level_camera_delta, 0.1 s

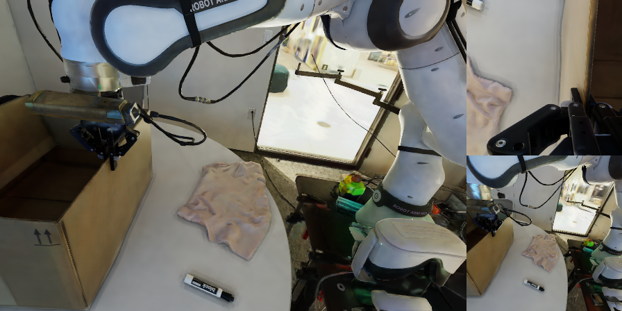R -223 308 410, 0 100 0, -100 0 -5, 7. Camera 551, 8 52 85, 99 -14 0

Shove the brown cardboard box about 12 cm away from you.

R500500500500500500497
